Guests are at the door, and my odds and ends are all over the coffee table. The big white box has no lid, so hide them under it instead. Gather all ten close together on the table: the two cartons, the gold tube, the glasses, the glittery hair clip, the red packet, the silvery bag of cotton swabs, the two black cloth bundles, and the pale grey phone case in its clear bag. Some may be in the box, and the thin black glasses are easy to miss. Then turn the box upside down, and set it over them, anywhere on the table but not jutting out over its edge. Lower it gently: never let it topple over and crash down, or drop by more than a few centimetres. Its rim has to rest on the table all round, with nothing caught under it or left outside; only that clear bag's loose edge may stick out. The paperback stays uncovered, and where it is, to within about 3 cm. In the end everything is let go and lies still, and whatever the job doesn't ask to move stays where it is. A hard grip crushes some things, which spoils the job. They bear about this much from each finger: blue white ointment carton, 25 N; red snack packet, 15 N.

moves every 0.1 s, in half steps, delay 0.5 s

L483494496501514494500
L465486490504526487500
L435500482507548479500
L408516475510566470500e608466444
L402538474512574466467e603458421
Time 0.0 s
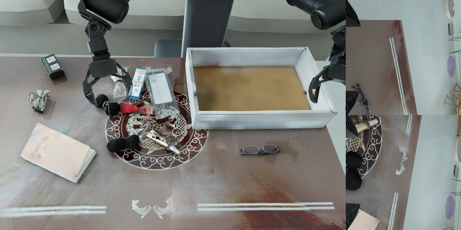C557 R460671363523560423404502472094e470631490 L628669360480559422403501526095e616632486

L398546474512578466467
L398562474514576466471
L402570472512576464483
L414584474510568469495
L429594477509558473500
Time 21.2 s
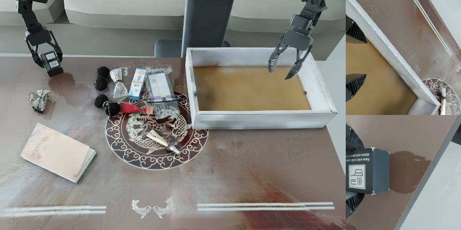C557 R389701438514594468589502546058e412572482 L595669397470582451424511564050e633623504

R628484460500524498490
R630490462500524496490
R634494457498526496490
R630500460500526496490
R632504459500524496490
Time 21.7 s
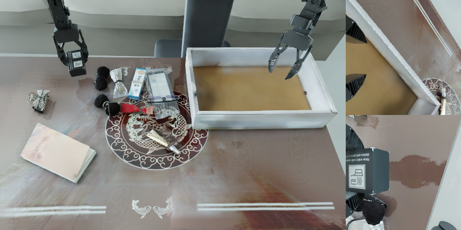C557 R419695430507594467597501524057e411558479 L595669397470582451424511564050e633623504

R626514458498524496490
R626522458498524496490
R593534470500520498490
R564542478500514496490
R525538491500506500490
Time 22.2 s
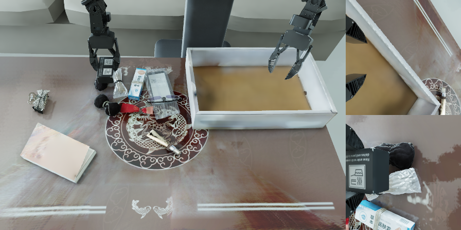C557 R449695421498594467600502499057e413571479 L595669397470582451424511564050e633623504

R508530499
R498516500
R500506502
hold
hold
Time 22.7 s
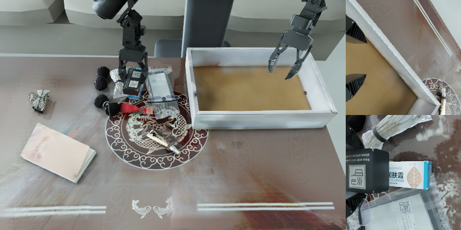C557 R470702414495594466599500485057e420593480 L595669397470582451424511564050e633623504

R500502502500500500522
R500502502500500500522
R500500502500500500519
R500500502500500500508
R502476500
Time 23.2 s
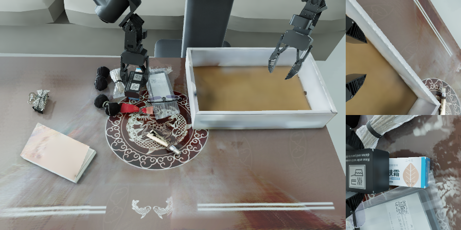C557 R470705414495594466599500484057e422596480 L595669397470582451424511564050e633623504

R502452498
R521436457501482496500
R539434423503464492500
R548444383499456490477
R553466375501452490477
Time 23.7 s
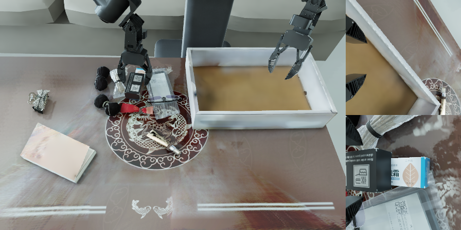C557 R470703414494594466599500484078e422596478 L595669397470582451424511564050e633623504

R554482370501450488481
R550490371501450490492
R551502377503452492500
R553506377503452490500
R548518387503454492500
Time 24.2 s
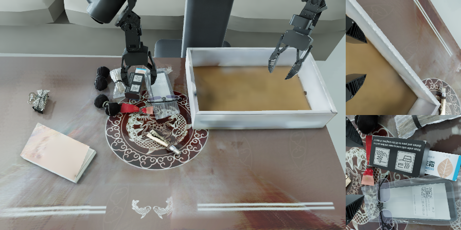C557 R481692397512595471598493516062e425595465 L595669397470582451424511564050e633623504

R541528394503456494500
R527534428501470496500
R505536457500484500500
R494526487
R497508494
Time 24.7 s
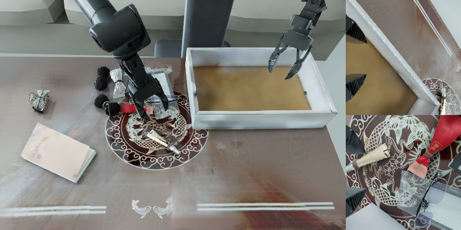C557 R496693366534593484579481558055e443599438 L595669397470582451424511564050e633623504

R498498496
hold
hold
hold
R504518498500494500500
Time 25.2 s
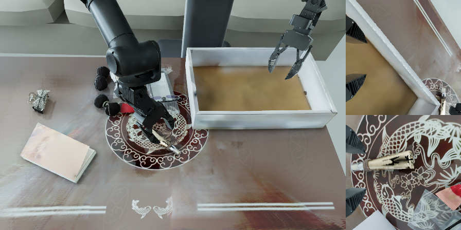C557 R500699356538592490569479570055e458597425 L595669397470582451424511564050e633623504

R505536495500488500500
R502552498500490502500
R494558499
R494550503
R493538507
R494518503
R496508502
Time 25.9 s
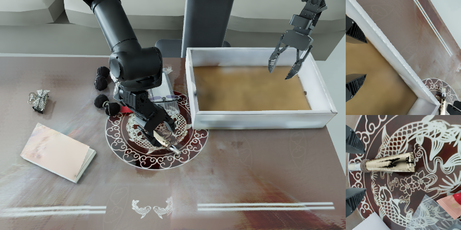C557 R501703355539592492564479574055e463598424 L595669397470582451424511564050e633623504

hold
hold
hold
hold
R500500502502500500460
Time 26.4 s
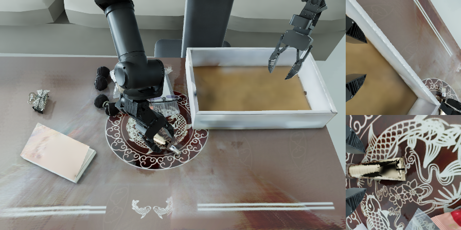C557 R501712355538592492564480574055e473601423 L595669397470582451424511564050e633623504

R500500502502500500460
R500500500500500500461
R498500498500500500479
R498500500500500500489
R498500500500500500489
R500500500500500500489
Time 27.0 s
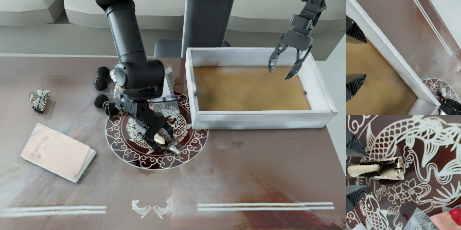C557 R501712355539592493564479574038e474602423 L595669397470582451424511564050e633623504

R501480510
R502460520500504500490
R512446551500512498490
R520462546500508496490
R522460566501510496490
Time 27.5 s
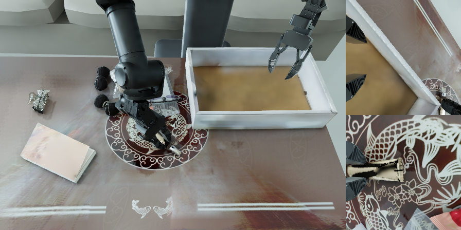C557 R501712355538592493564479574019e470601424 L595669397470582451424511564050e633623504

R524458594500524498490
R523460620500528498490
R530472629501526496490
R528476628500528498490
R524484628500530498490
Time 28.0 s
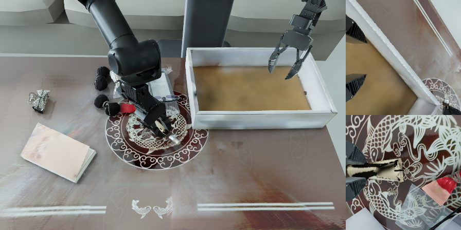C557 R502703365537592489571480567019e452600433 L595669397470582451424511564050e633623504

R526490632501530496490
R525498634502530498490
R525502634502530498490
R523524622502526498490
R520544610502522498490
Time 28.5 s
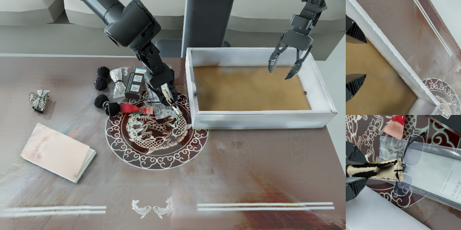C557 R507696395532592478587480545019e435604455 L595669397470582451424511564050e633623504

R512562567504512500490
R510572531
R498554498
R496536500
R500516498
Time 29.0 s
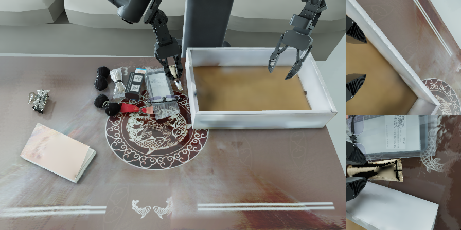C557 R511700424526592469596480521019e430607475 L595669397470582451424511564050e633623504

R502504498
hold
hold
hold
hold
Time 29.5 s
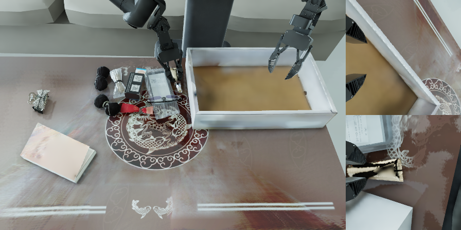C557 R512712428526592472596479519019e433611480 L595669397470582451424511564050e633623504

R500500500498500500523
R500500500498500500523
R500500502500500498519
R500500502500500500508
R492478499500504500500
R490456497501506496500
R462432487501524488500
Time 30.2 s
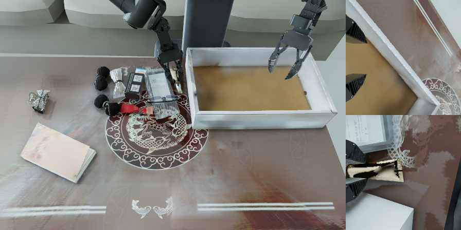C557 R512712427526592471596480519034e433611480 L595669397470582451424511564050e633623504

R435418480502540480500
R407428477503552473540
R396438473502560469540
R384454476504566469540
R382462476506566469527
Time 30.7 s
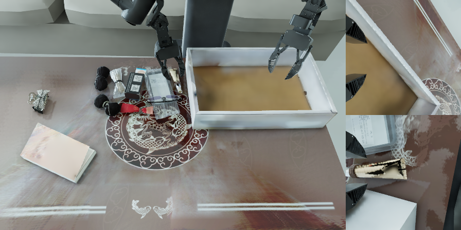C557 R510706427527592470596476514041e429606481 L595669397470582451424511564050e633623504

R380472477506566469515
R380474473504568469507
R382480474506566469500
R382482472506566469500
R379486469504566471500
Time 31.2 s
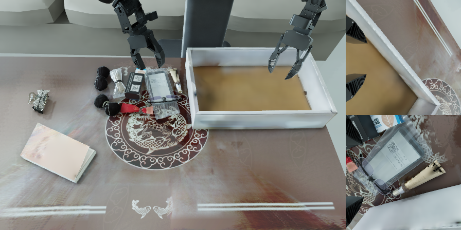C557 R482688419532584456575449458087e415579484 L595669397470582451424511564050e633623504

R379488471504566471500
R377490469504566469500
R375490467504566469500
R373494467504568471500
R373494467503568471500
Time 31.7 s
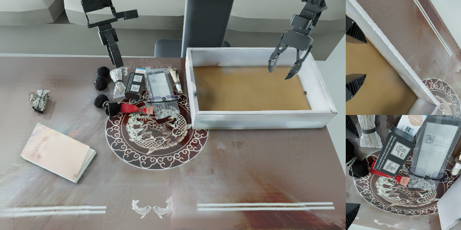C557 R453683412525578442517437424094e411560477 L595669397470582451424511564050e633623504

R377498469502566469500
R377502471504568467500
R377504471504568469500
R379506469504566469500
R385510468502564469500
